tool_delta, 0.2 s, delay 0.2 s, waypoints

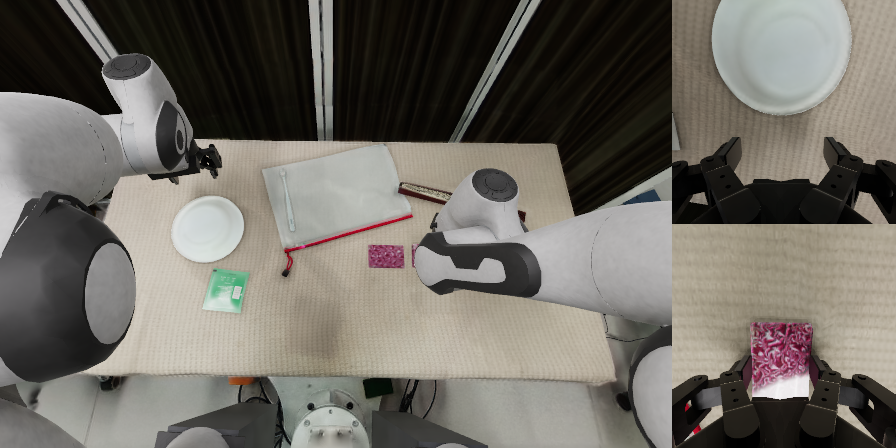R 263 811 266, 0 100 -2, -1 -2 -100, 54. L -299 750 428, -1 100 0, -98 -1 -21, 78. Camera 831, 4 92 39, 100 -4 0

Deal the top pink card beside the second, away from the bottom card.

R499500482500500499496 L500500500500500500499
